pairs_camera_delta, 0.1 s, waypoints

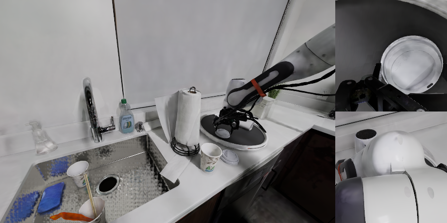R 365 137 790, -5 91 41, -94 -18 29, 88. Camera 473, 5 -91 -42

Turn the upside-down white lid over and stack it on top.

position x=+0 y=+7 z=+6 rotation rx=+0.2 ry=+0.1 rz=-0.1 grip=-23
